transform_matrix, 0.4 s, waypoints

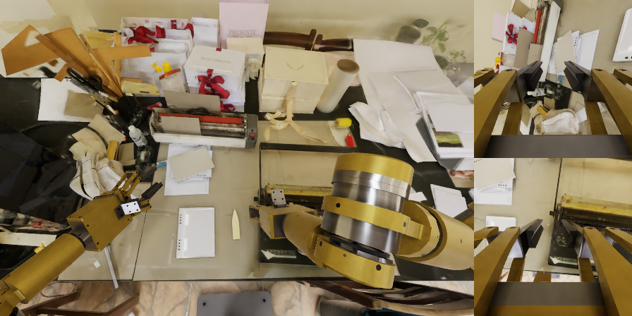R 447 -71 153, 37 2 -93, 4 -100 0, 35. L 543 244 151, 76 -30 -57, -63 -17 -76, 40. Camera 306 34 703, 47 -5 -88, -4 -100 4
right matrix: 0.927 0.045 0.372 0.447 0.040 -0.999 0.021 -0.071 0.373 -0.004 -0.928 0.153; gripper: 0.035
left matrix: -0.129 -0.633 0.763 0.543 -0.939 -0.169 -0.299 0.244 0.318 -0.756 -0.572 0.151; gripper: 0.040

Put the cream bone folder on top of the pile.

right matrix: 0.927 0.040 0.373 0.452 0.033 -0.999 0.026 -0.109 0.374 -0.012 -0.927 0.162; gripper: 0.037
left matrix: -0.124 -0.631 0.766 0.543 -0.941 -0.170 -0.292 0.240 0.314 -0.757 -0.573 0.152; gripper: 0.041
